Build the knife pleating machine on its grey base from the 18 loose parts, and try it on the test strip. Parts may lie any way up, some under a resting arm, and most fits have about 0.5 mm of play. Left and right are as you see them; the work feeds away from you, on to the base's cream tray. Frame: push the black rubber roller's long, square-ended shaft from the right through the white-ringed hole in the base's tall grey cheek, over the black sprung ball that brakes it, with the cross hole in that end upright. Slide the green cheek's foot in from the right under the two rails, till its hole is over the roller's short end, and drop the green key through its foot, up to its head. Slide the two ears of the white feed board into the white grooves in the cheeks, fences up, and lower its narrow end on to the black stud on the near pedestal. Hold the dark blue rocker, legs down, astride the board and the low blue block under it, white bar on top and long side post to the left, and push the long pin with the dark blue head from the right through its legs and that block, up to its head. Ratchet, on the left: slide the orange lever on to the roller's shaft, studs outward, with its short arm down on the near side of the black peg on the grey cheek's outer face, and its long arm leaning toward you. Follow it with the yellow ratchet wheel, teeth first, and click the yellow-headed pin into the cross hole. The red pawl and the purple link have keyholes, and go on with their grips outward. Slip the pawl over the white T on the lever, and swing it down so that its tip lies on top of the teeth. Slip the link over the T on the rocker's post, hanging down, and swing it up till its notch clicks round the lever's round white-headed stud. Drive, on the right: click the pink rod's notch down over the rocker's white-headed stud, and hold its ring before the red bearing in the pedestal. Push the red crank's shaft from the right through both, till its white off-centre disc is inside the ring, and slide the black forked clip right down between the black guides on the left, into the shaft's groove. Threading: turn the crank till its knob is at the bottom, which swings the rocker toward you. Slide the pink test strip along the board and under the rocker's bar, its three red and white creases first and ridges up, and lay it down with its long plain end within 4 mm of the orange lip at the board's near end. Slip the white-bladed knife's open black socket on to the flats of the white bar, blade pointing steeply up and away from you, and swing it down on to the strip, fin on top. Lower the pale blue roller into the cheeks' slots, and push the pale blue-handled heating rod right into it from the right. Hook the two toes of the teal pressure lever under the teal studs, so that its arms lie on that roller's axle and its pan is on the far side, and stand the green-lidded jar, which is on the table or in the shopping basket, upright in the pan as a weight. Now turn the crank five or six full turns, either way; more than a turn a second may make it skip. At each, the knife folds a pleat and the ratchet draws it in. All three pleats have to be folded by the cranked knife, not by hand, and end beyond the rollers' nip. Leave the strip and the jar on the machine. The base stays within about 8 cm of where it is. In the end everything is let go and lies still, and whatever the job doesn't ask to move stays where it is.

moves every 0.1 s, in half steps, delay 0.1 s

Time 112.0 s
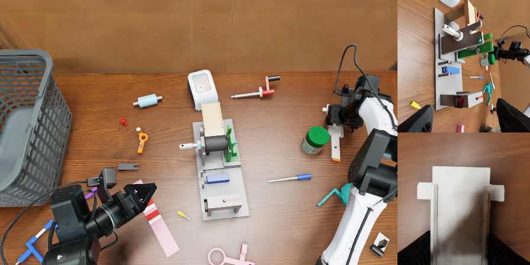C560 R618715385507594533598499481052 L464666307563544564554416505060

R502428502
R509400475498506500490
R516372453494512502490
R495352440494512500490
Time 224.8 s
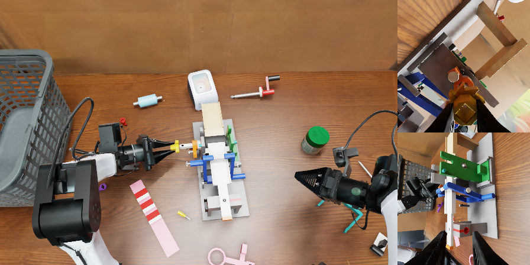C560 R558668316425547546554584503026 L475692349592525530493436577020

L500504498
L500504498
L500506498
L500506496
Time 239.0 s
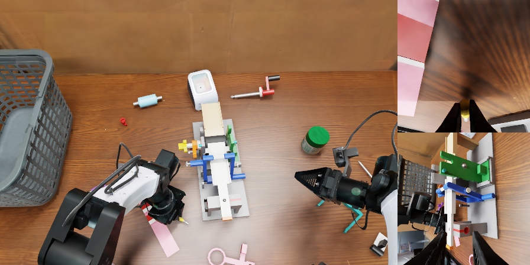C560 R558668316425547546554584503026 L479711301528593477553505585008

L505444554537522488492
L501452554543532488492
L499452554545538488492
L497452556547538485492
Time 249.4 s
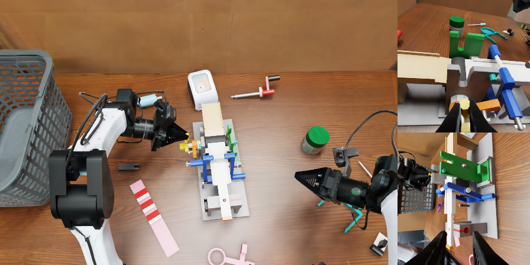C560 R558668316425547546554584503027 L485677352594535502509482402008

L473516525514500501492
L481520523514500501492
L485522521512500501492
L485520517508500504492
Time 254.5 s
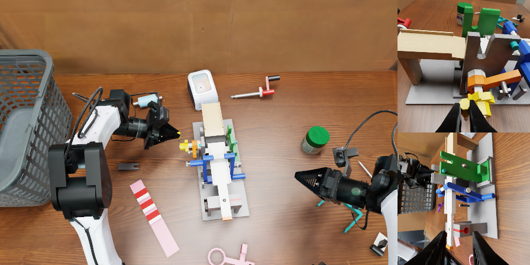C560 R558668316425547546554584503027 L479683356592540504510487401008

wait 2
L502508498
L504514498
L506518496
L506524494
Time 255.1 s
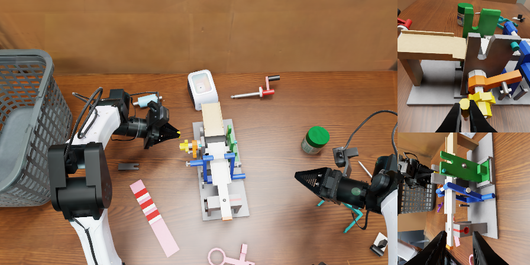C560 R558668316425547546554584503027 L479683357592540505511488401008

L503530488494500498492
L503534486492500498492
L503530486492500498492
L503528488492500498492
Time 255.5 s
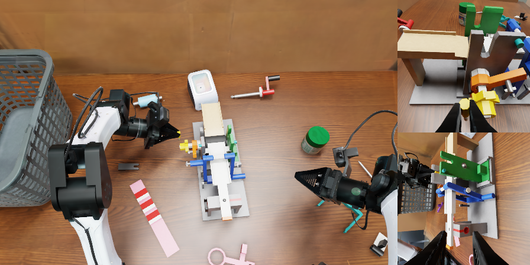C560 R558668316425547546554584503027 L479684357592540506511490401008

L503526486492500498492
L503524488492502498492
L503524486490502499492
L503524490492500500492
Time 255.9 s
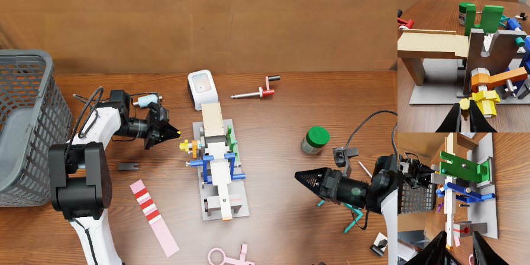C560 R558668316425547546554584503027 L480684357592539506511489401008

L503524490494500500492
L501522490492500500492
L502512496
L502510498
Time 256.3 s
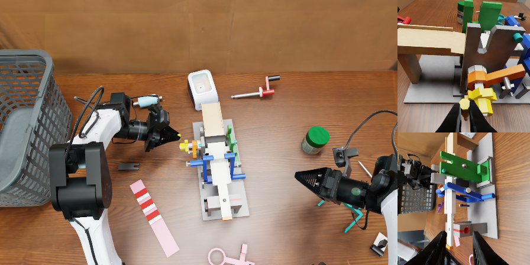C560 R558668316425547546554584503027 L480686355592539505511488401008

L502510500
L502510500
L502510498
L500508500
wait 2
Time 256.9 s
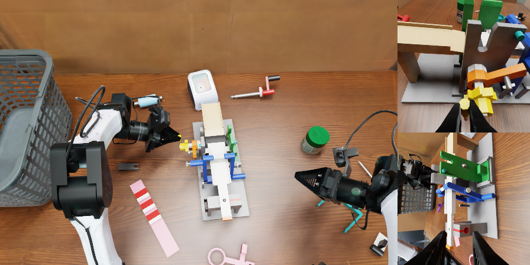C560 R558668316425547546554584503027 L480687355592539504511486402008

hold
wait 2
L506500502
L510500501
L516500499
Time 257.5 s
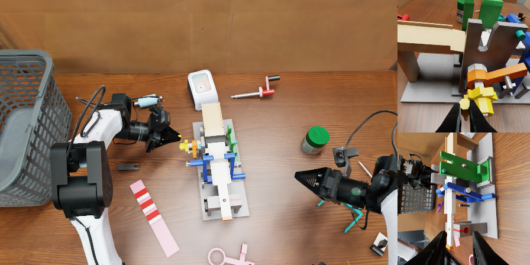C560 R558668316425547546554584503027 L481687355592539505511486402008

L518502497
L516500497
L516496499
L516494499
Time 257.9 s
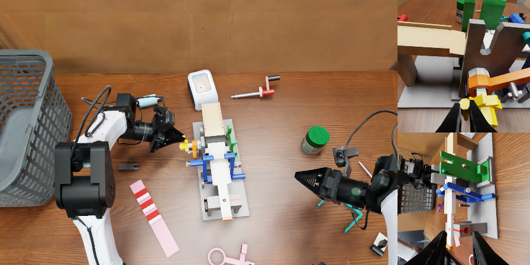C560 R558668316425547546554584503027 L483688356592539504510486402008

L516494499
L510492497
L508492496
L508490494
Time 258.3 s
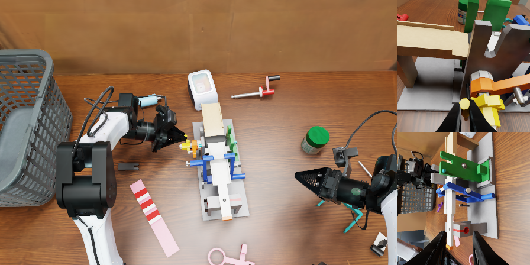C560 R558668316425547546554584503027 L484689356592539505512484402008

L508490494
L508490494
L508490494504502502492
L508490494
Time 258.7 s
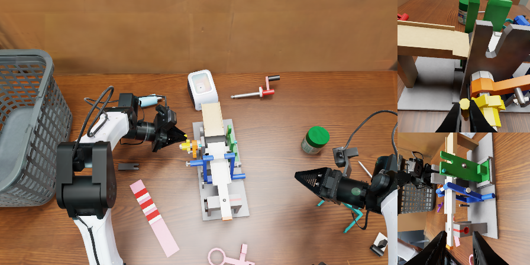C560 R558668316425547546554584503027 L484689356592539505512484402008

L506492494
L500492498
L496494500
L496492502
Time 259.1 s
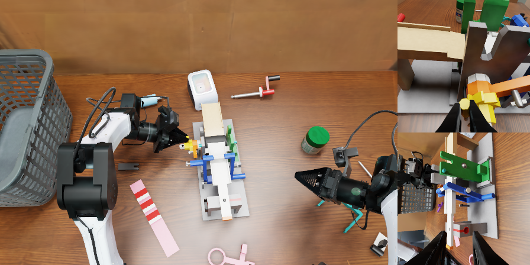C560 R558668316425547546554584503027 L486689355592540504511485402008

L496490504
L498492502
L498492504
L498494502
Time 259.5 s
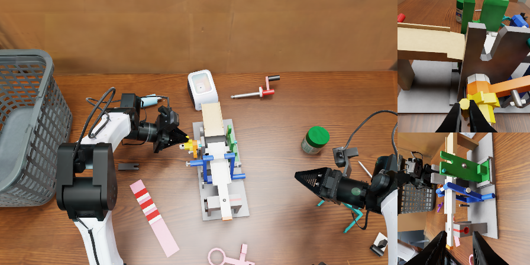C560 R558668316425547546554584503027 L486688355591540504511485402008

L498496502
L498496502
L498496502
L498498502
L498498502
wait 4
L490488503502500496492
L482478503504502494492
L478470507506502492492
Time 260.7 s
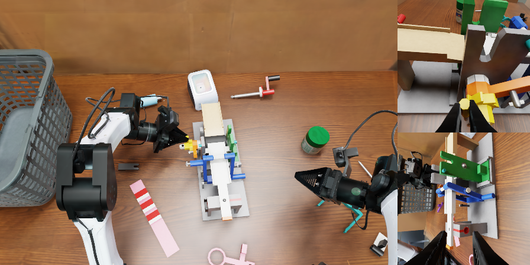C560 R558668316425547546554584503027 L485687354592540503511483402008

L477464513512502491492
L481462511512502493492
L484460509512502495492
L492462500512504497492
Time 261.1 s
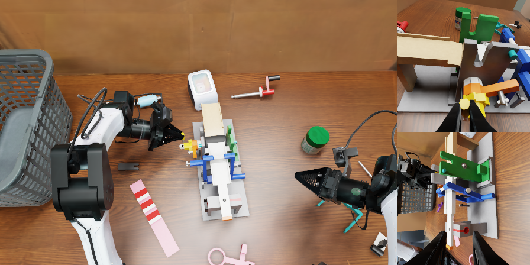C560 R558668316425547546554584503027 L482682354593536503510482402008

L498464496514504499492
L498474494514502499492
L500488492512502499492
L499502488506500500492
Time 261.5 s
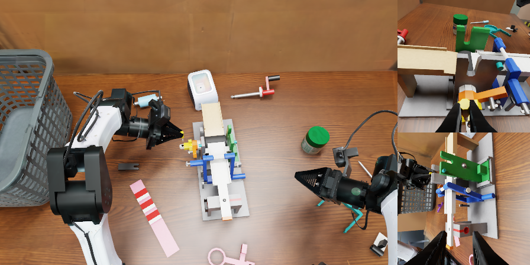C560 R558668316425547546554584503027 L482676353594535503509486401008

L499518490
L500524492
L498522494
L498516496
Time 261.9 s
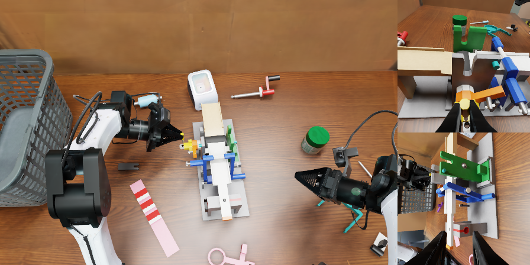C560 R558668316425547546554584503027 L483678352594534504509487401008

L498512498
L498510500
L498510498
L498510498
L498510498
L498508500
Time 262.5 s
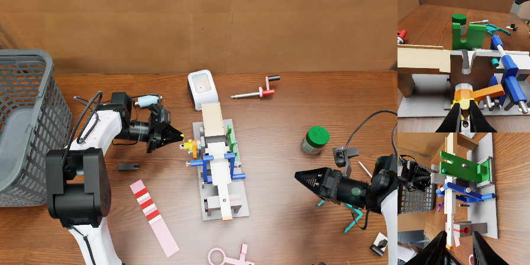C560 R558668316425547546554584503027 L483679351594534504509487401008

L498506500
L498506500
L498506500
L498504500
L498504502
L498504502
L498504502
L498504502
L498504502
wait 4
L498508502
L494512502
L496516502
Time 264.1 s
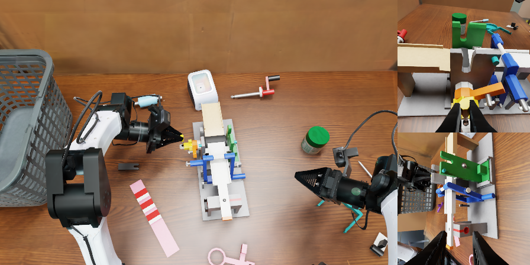C560 R558668316425547546554584503027 L482680351594535504509488401008

L498520502
L500522498
L502524498
L502522496
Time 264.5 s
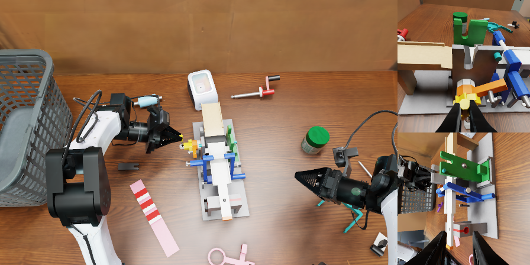C560 R558668316425547546554584503027 L482681352594535505509489401008

L502520494494500500492
L502518494494498500492
L502516496494500500492
L502512494492500500492
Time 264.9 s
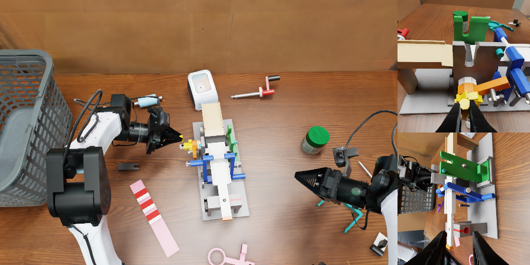C560 R558668316425547546554584503027 L482682352594535505509491401008

L502512494492500500492
L502512496494500500492
L500512496494498500492
L502512496494500500492
L502512494492500500492
L502512498
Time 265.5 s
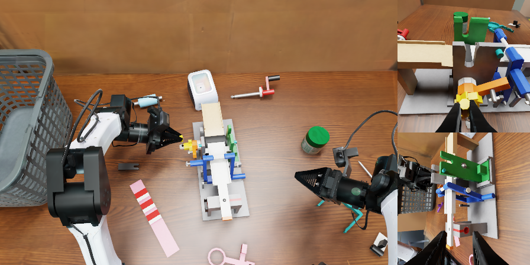C560 R558668316425547546554584503027 L482682352594534505509489401008

L500510498
L500510498
L500510498
L500510498
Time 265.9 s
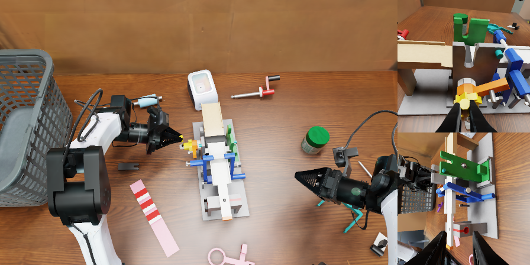C560 R558668316425547546554584503027 L482682352594533505509488401008

L498510498
L500510496
L506508492496502504492
L504508492496502504492
L502508494496500504492
L502504498
hold
L500496500
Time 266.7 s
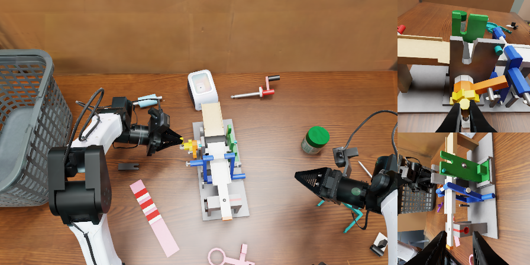C560 R558668316425547546554584503027 L482683351594534504509485402008

L500496500
L500496500
L500496500
L500496500
L500494498
L500492500
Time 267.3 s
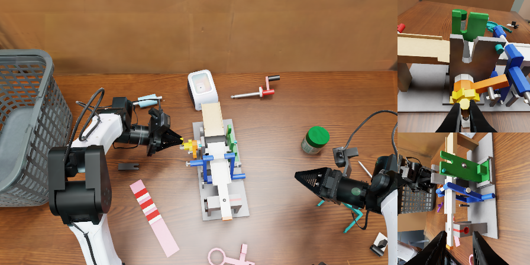C560 R558668316425547546554584503027 L482684351594535504509485402008

L500492500
L500492500
L500492500
L500490500
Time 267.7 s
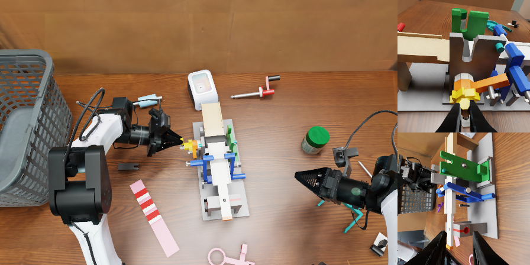C560 R558668316425547546554584503027 L482684351594535504509485401008

L500490500
L500492500
L500492500
L502492500
L502492500
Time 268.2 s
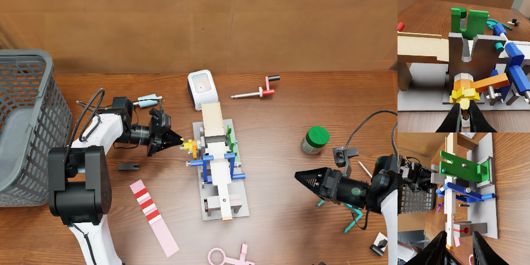C560 R558668316425547546554584503027 L482684351593536504509486401008

L502492500
L500492500
L502492500
L502492500
L502494500
L500494500
L500500502502500500492
L500506504
L500514502502502502492
L500522500500502504492
L498528500
L498532498498500506492
L498536498496500506492
L496538496494500508492
L496540496494500508492
L496544496495502510492
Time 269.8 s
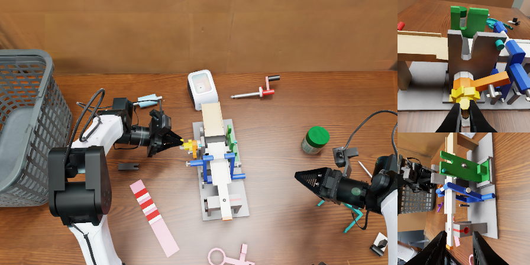C560 R558668316425547546554584503027 L482685351593536504509487401008

L496542496495502510492
L496540498494502508492
L496540498494500508492
L496540498495500510492
L496540498494502508492
L496540498494502508492
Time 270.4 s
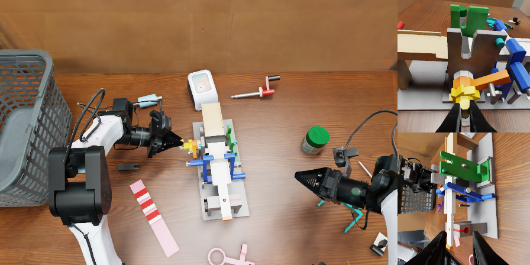C560 R558668316425547546554584503027 L482686351593536504509487401008

L496538498494500508492
L496536498494500508492
L496528498494500506492
L496526498494500506492
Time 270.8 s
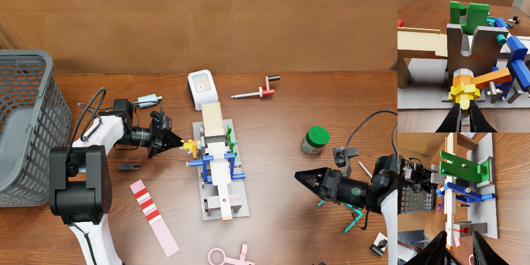C560 R558668316425547546554584503027 L482686350593536504509487401008

L498514500498500504492
L500502502500500500492
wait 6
L498502502500500500522
L500502502500500500522
L500500502500500500516
L504484504504500494500
L504478504504500492500
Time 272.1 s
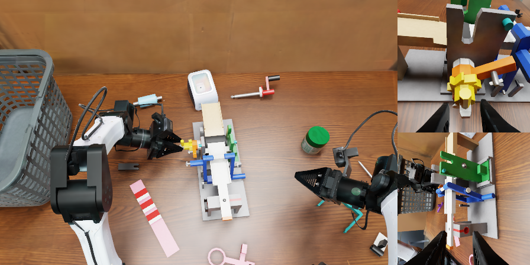C560 R558668316425547546554584503027 L481690350591541503510485402030

L504478504504500492500
L504478504504500492500
L504482504504500494500
L502484504
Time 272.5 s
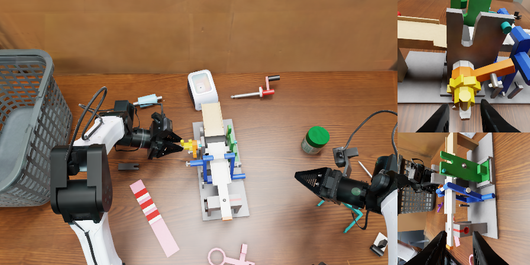C560 R558668316425547546554584503027 L482689350592538503510485402030

L500488502
L500490502
L500492504
L500492502
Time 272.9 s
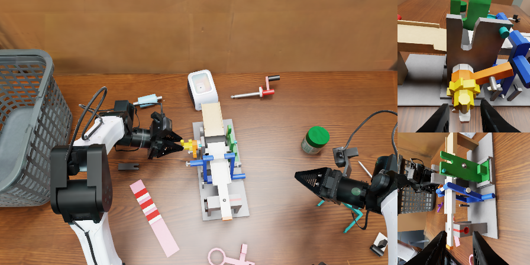C560 R558668316425547546554584503027 L482688350593537503509485402030

L500492502
L500492502
L500492502
L500494502
L500494502
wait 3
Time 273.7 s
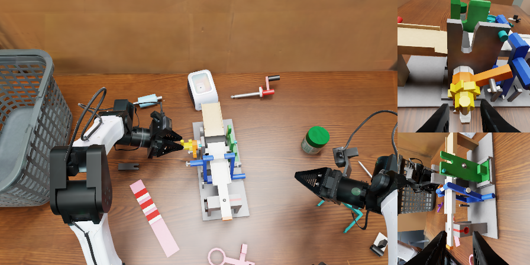C560 R558668316425547546554584503027 L482687350593537503509486401030

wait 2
L484496499
L468492500
L460490502
L448496507508500502500
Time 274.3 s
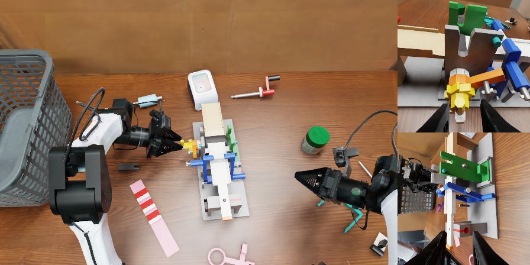C560 R558668316425547546554584503027 L480684350593537502509482402030

L443514517505488510500
L439532527499476516500
L435540526487466521500
L435540516473458521500
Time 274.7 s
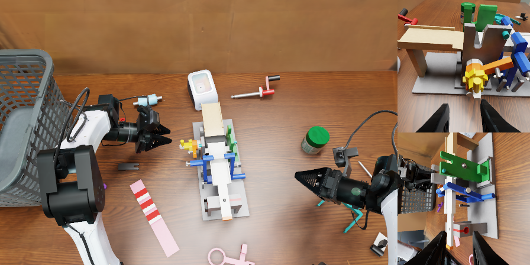C560 R558668316425547546554584503027 L471684355590541513519490402030

L435540516471456522500
L433542516467454522500
L433548516467452522500
L431550516467450522500
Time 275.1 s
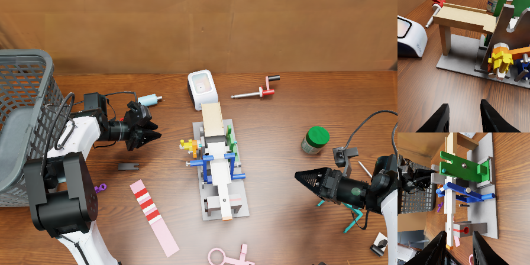C560 R558668316425547546554584503027 L462685361581552529540488409030

L429550516467450522500
L427548516469450524500
L425548518471450524500
L423548518473450523500
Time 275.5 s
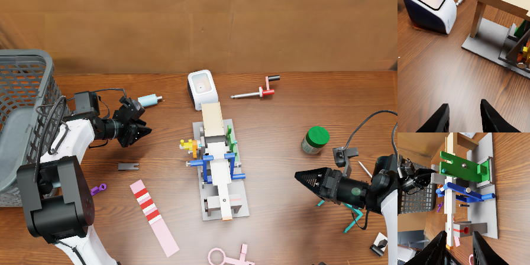C560 R558668316425547546554584503027 L452688366566563540561486422030

L423548518475450523500
L419546520477448525500
L419544522477448525500
L417542524477448525500
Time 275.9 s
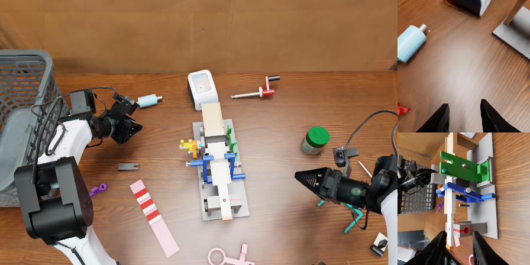C560 R558668316425547546554584503027 L443692369549573547578487439030

L435532520485462521500
L437532521487464521500
L439540517485466519500
L441540519485466519500
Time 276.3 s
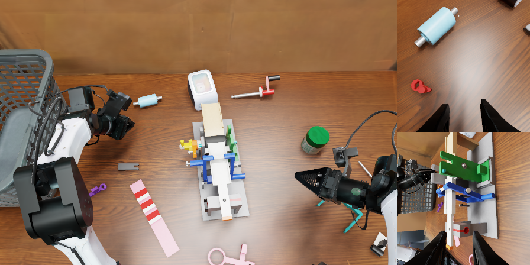C560 R558668316425547546554584503027 L436692373534579551588492453030

L453542513487474513500
L458552506485478511500
L462554506485480511500
L462550508485480511500
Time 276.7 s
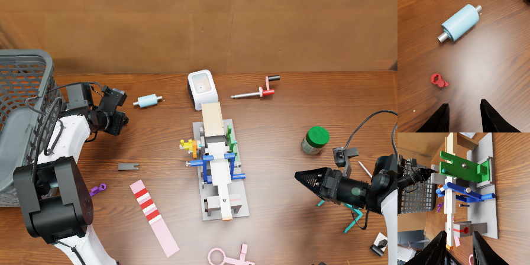C560 R558668316425547546554584503027 L432692375525581553593496462030

L464548506485482511500
L466548504486482509500
L468550504486482509500
L470552502486484509500
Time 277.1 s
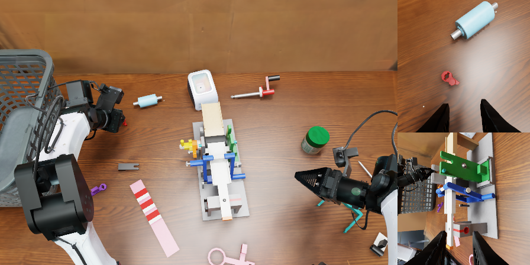C560 R558668316425547546554584503027 L429693377518583552595498469030

L474548501486488509500
L480546499488490507500
L482544497488492505500
L484544495488494505500
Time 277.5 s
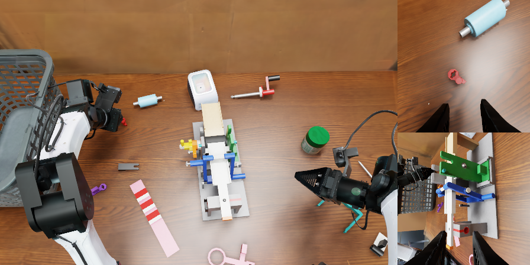C560 R558668316425547546554584503027 L427694377515584552596500472030

L486544497488496505500
L488546495488496505500
L490540493490496503500
L494522494494498502500
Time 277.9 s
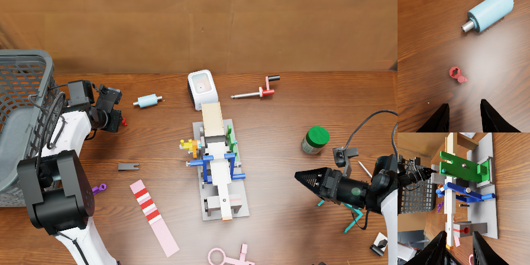C560 R558668316425547546554584503027 L426698377513586549596500474030

L498510496
L498506498
L500506498
L500504498
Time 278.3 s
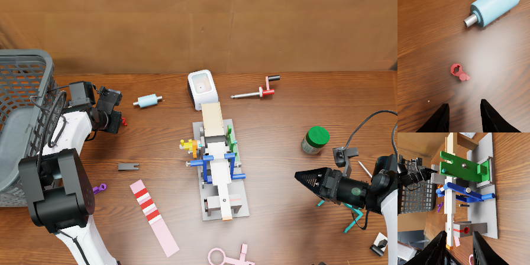C560 R558668316425547546554584503027 L425699377512587548597501474030

hold
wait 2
L503522510
L505538520
L505540522
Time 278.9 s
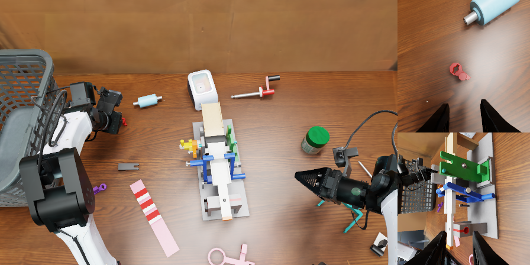C560 R558668316425547546554584503027 L425702378512587548597500474030

L505532524
L503516528506498502500
L506510530508498502500
L507506524
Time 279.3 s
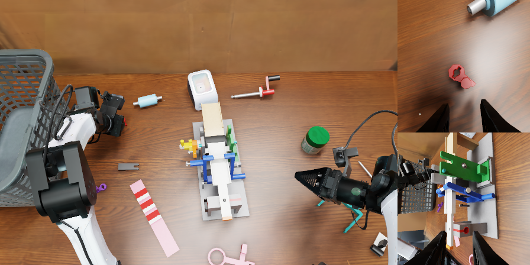C560 R558668316425547546554584503027 L425708380512587547597500475030

L509506520
L509504522
L509502524
L509504524
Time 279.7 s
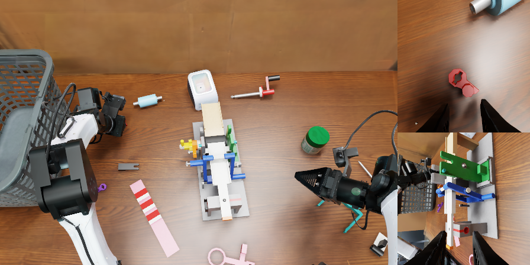C560 R558668316425547546554584503027 L425711381512587547597500475030

L509504522
L509500520
L509494516
L507490516
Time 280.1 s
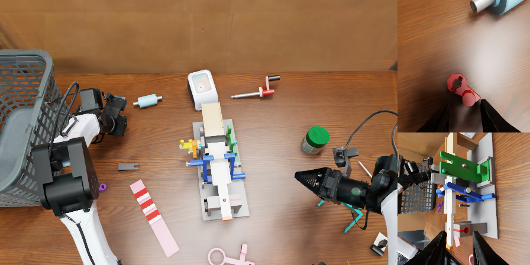C560 R558668316425547546554584503027 L426713382512588547597500475030

L507488516
L507488516
L507488516
L507492512
L504496506
